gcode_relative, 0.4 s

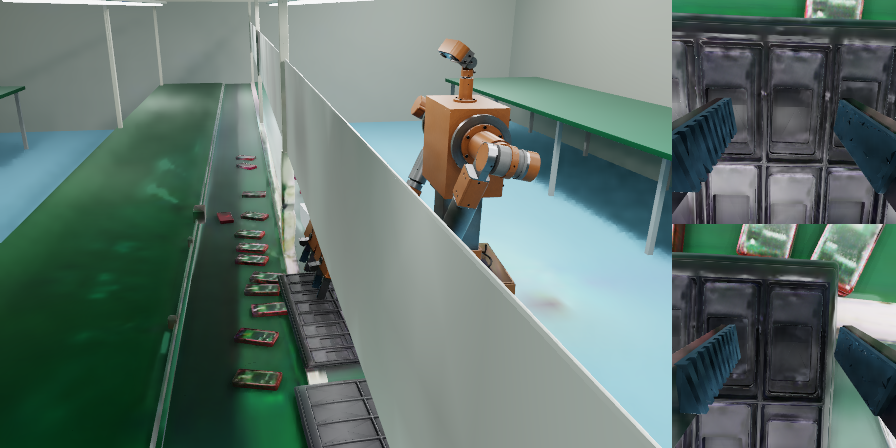R 472 -123 68, 40 5 -91, 15 -99 1, 64. L 445 89 72, 31 4 -95, 14 -99 1, 64. Camera 563 1713 879, -10 -93 -34, -99 10 0

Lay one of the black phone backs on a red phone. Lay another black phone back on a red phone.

T1 G91 G1 X3.3 Y-2.8 Z-26.6 A0.4 B0.2 C-2.3 S18.4
T2 G91 G1 X9.7 Y-5.6 Z-29.6 A0.1 B-0.5 C-1.6 S18.4
